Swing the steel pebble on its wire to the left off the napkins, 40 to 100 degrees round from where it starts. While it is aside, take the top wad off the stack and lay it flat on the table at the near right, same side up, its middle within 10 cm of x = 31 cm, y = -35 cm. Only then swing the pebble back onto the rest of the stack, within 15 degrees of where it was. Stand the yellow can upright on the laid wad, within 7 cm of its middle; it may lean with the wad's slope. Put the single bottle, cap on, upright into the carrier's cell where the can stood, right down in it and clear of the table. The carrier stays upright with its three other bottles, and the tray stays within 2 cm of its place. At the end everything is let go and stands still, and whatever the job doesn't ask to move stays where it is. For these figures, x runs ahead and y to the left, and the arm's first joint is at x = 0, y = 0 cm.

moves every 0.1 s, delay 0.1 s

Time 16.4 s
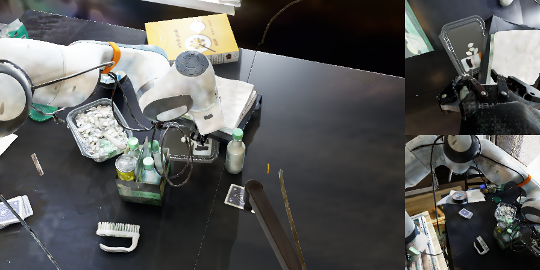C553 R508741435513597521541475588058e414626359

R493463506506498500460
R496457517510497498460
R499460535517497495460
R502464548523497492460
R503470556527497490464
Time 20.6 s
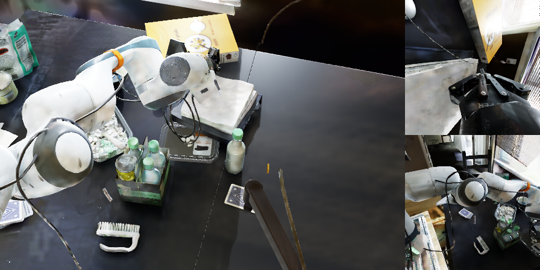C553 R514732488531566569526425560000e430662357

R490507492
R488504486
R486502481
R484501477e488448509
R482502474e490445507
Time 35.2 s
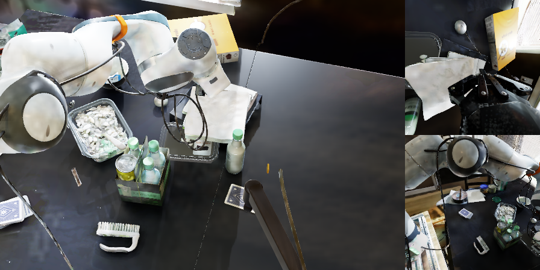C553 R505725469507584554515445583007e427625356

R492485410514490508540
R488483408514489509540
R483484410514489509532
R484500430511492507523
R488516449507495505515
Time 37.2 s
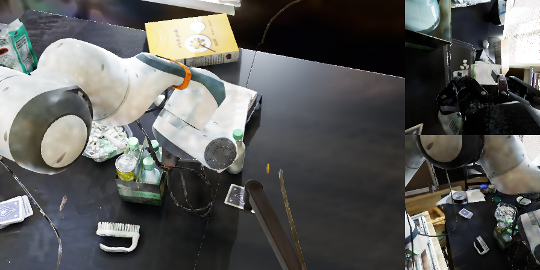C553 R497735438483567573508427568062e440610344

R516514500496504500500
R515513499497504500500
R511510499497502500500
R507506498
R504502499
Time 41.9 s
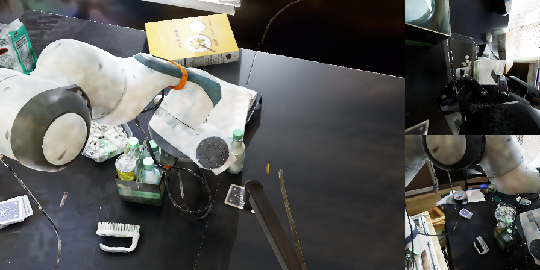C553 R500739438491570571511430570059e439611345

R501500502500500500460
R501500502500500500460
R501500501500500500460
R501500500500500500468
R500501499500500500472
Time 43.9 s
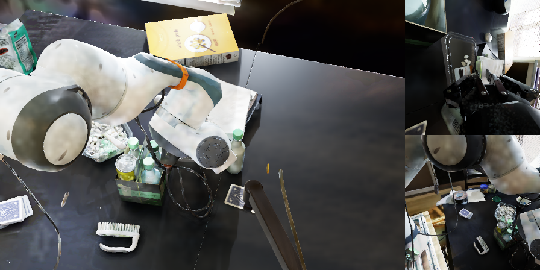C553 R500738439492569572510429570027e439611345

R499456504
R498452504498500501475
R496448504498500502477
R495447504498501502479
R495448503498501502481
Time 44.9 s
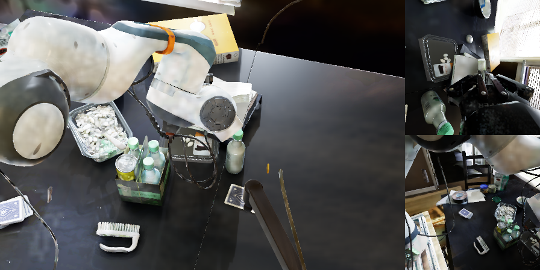C553 R503715446492568573509428568012e434602341

R493488491497500502488
R493488492498500502490
R493488493
R494491495
R496494497
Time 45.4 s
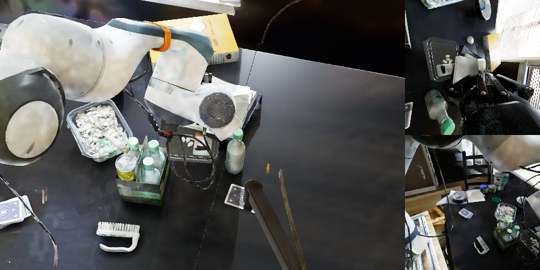C553 R501713444492570571510430570011e433599340

R498497499
hold
R501500502
R501500502
R501500502
R501500502
R501500502
R501500502
R501500502
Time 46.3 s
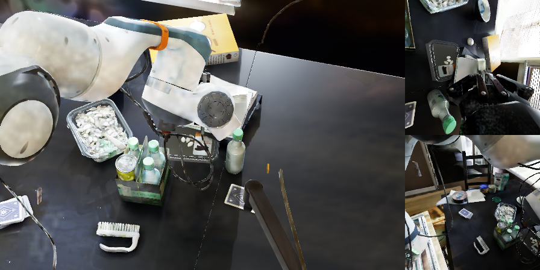C553 R500712443491570571510430570011e433598339

R502500502
R502501502
R501477486500504500490
R500453469500509500490
R498433451500514500490
R493422437500518500490
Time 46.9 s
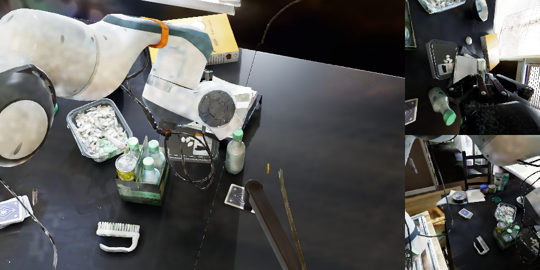C553 R503706441494569572513429569011e431594335

R488423426499521500490
R484430418499523501490
R482449409499520501490
R481466403499517502490
R480493403499512502490
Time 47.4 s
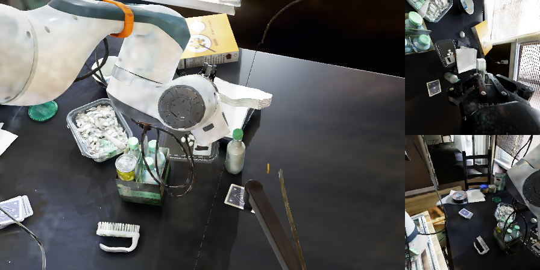C553 R504679414515569571531428563011e421574312

R480512407499509501490
R477536420499505500490
R477553431499503499490
R477564440
R479569446
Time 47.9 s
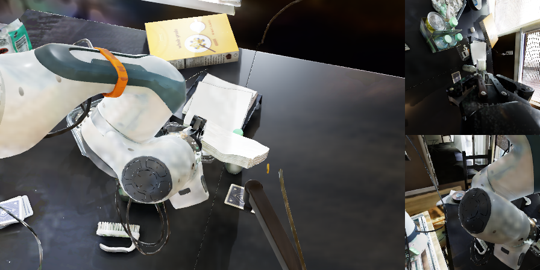C553 R498689387519570569538430560011e418569297

R482572449
R485574450
R484569450499500497490
R483564450498500497490
R482557454498500497490
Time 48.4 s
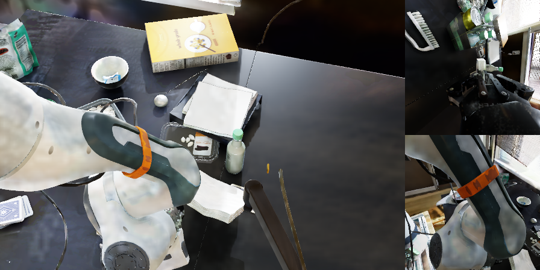C553 R490714369518569570539429559011e423572304

R482552457498500497490
R484549461498501497490
R485548463498501497490
R488546467498501497490
R489547466496501498490e521529539
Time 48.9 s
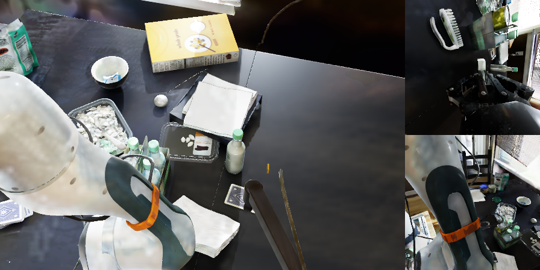C553 R482730357518567572537427558011e430577313

R491547467494501500490e519529538
R491547469492501501490
R492546471491502501490
R493544473491502501490
R494539476491502500521
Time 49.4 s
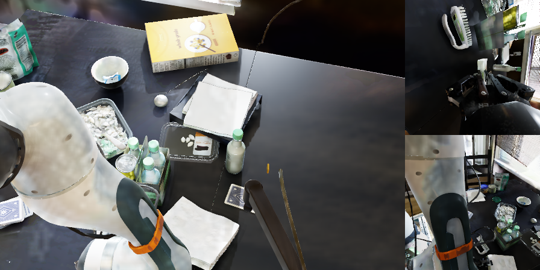C553 R480738353519564574536425556013e435583320

R495534477492501501521
R496530480492501501520
R498523485493501500513
R501515492496501499500
R502511495497502499500
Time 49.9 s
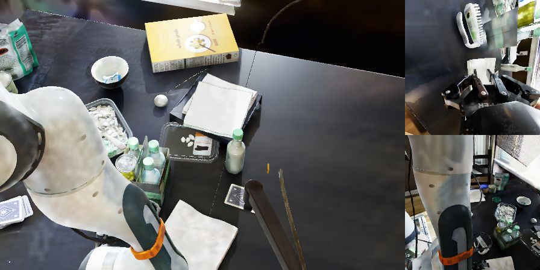C553 R478744348518568571537428559034e437587325

R502509496497502499500
R502508496497502499500
R501508495497501499500
R501506495
R502504495
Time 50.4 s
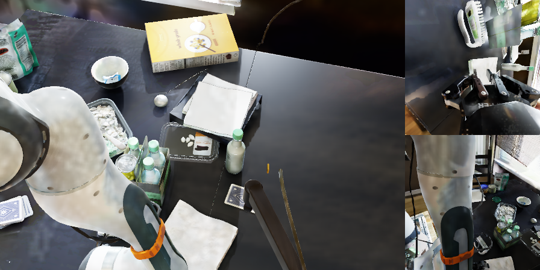C553 R478746348519569570538429559034e437588326

R502501497
hold
hold
hold
R499498501
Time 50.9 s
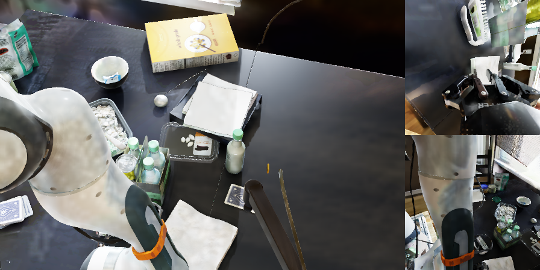C553 R479747347520570569537430561034e438588326

R499498501
R499498501
R500498501
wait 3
R496491494
R493484488
R493465489
R493447492
R498431513500497504466
R501422533500496509466
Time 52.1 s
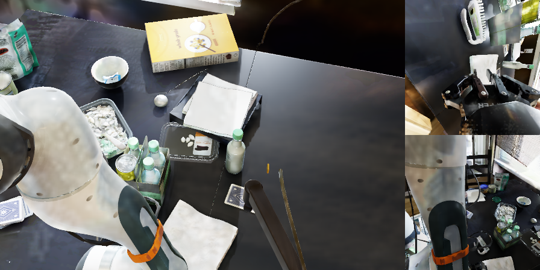C553 R479740344520572566537432563033e434582318

R504417552499495513468
R508418561497495515478
R511427566494496514488
R512438569491496513500
R512455572488497510500
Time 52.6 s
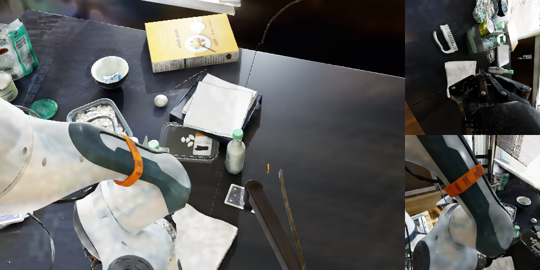C553 R485709365504577564541440569000e421569297

R513469574484497507500
R515488578480497504500
R518503581477498501500
R522518585474498498500
R525528587471498496500
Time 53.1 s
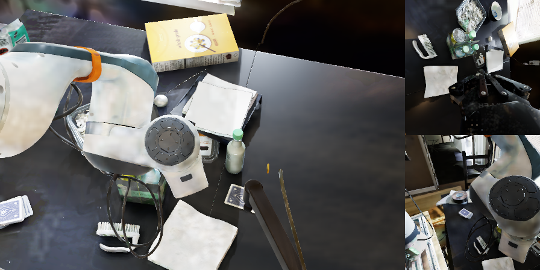C553 R491694394500587549538454580000e418572304

R525537585471498496500
R527542581471498495500
R527553566475498496500
R525561553478499496500
R520573535483500498500
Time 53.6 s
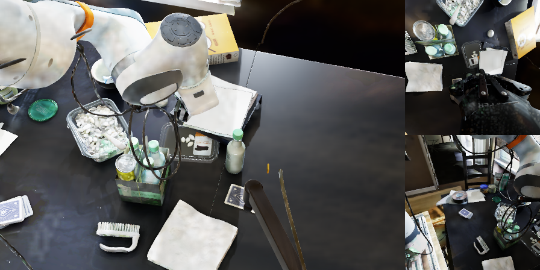C553 R497700423504595530532471590000e420584329

R516581523486500499500
R511586515489501500500
R508587514492501502500
R505578512494501502500
R504568510496501501500
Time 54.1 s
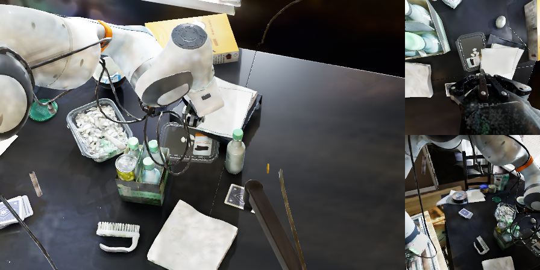C553 R502727432506598519531480593000e423605347

R502556506497501501500
R500548503497500502500
R500535506497500502500
R501525509497499502500
R499519513497502502500
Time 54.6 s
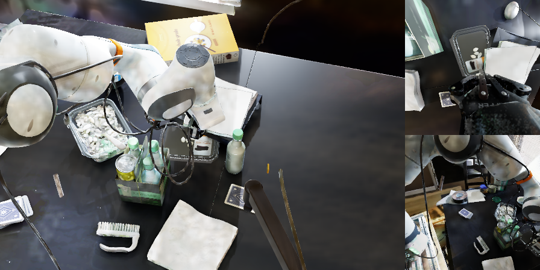C553 R504739434507598518532480593000e426615353

R496517513497504502500
R492518513497507503500
R490519511496508503500
R488519511495509504500
R487519510495509503500
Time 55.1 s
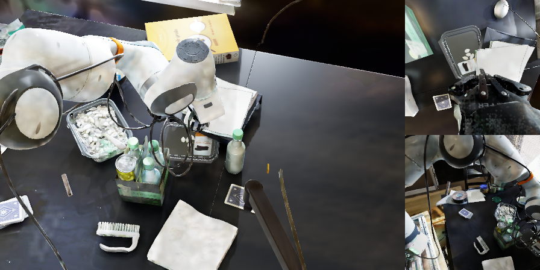C553 R505739441509597521537477590000e426619354

R487518510494509503500
R488518508494509502500
R489518506493508502500
R490518503493507502500
R491518499493505502500
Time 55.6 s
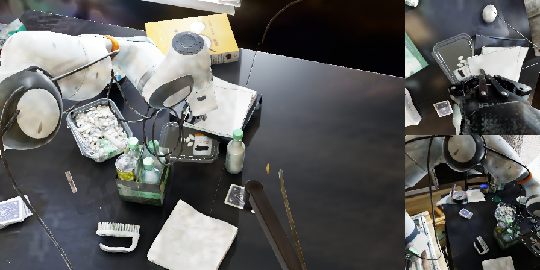C553 R503739447509597521546477586000e425623356

R492518495494503502500
R493518493494502501500
R493517492494502502500
R493517492494502502500
R493517492494502502500
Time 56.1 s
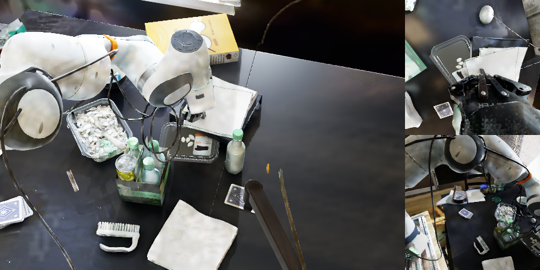C553 R502740448509598520548478585000e424625357

R493515493494501501500
R495511496496500500500
R496508497
R496506497
R496506497
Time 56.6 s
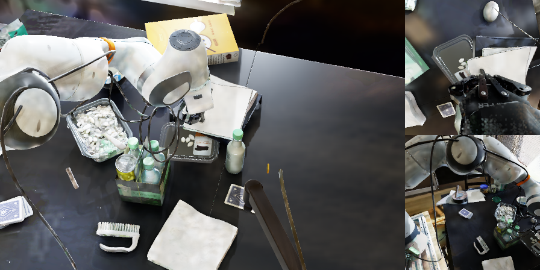C553 R501742447510598516549482585000e423627357

R496506497
R496506497
R497506497
R497506497
R497506497
R497506497
R497506497
R497506497
R497498497
R497491497
R497484497
R497478498
R499475493500498501500
R500472489501496501500
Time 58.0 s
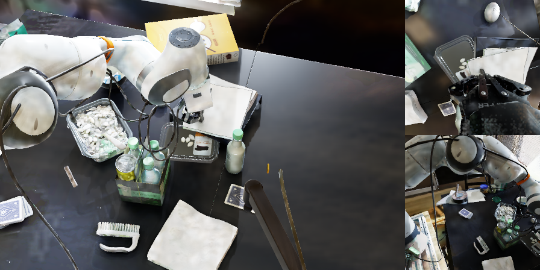C553 R501741447510599514549483586000e422626358

R502475479501493501500
R503478470501489501500
R502481463501486501500
R502482461502485501500
R501487469503487501500
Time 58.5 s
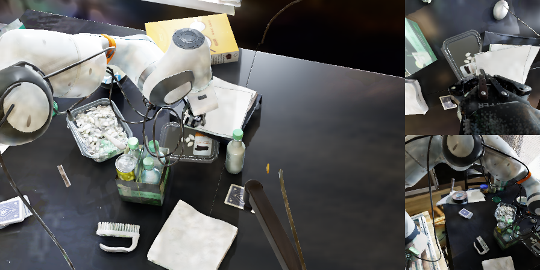C553 R502739440508599512541486590000e422622356

R499493478504490501500
R497500488505493501500
R496506495505495500500
R497508498505496500500
R500510500504497499500
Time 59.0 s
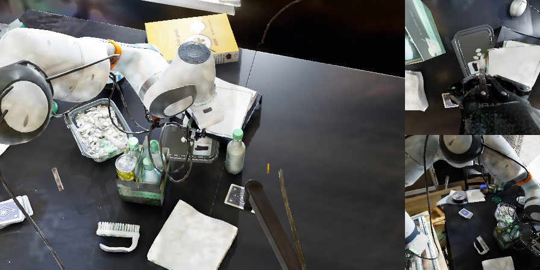C553 R502742433505599512535487593000e423619355

R503506501504497499500
R505500502504497498500
R506495503504497498500
R506491505505497498500
R506491505505497499500
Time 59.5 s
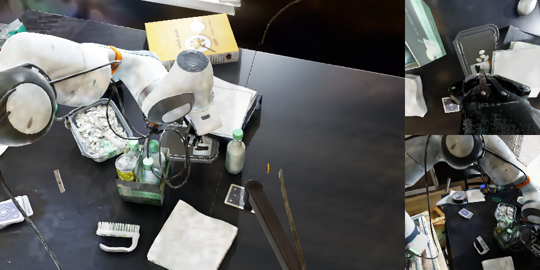C553 R501746432505599512534487593000e423621356

R505491505505497499500
R504491503504498499500
R501491502
R498492501
R496495499
